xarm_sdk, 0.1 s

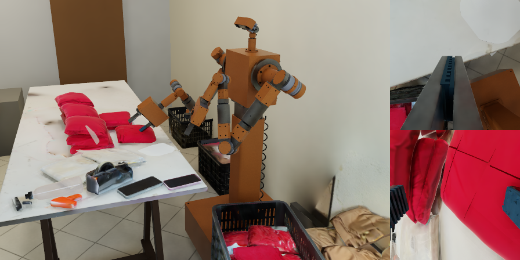R 596 -120 85, 78 -19 -60, -63 -27 -73, 86. L 415 183 130, 44 -16 -88, -34 -94 1, 0. Camera 950 1736 739, -32 -88 -34, -94 35 0
right.set_servo_cartesian([596.2, -119.8, 84.9, -129.4, -19.2, -88.7])
right.set_gripper_position(832)
left.set_servo_cartesian([415.1, 183.2, 129.6, 179.7, -28.0, -19.7])
left.set_gripper_position(0)

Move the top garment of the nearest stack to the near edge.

right.set_servo_cartesian([596.1, -120.2, 81.6, -130.6, -19.2, -88.7])
right.set_gripper_position(826)
left.set_servo_cartesian([415.1, 183.1, 129.7, 179.7, -28.0, -19.7])
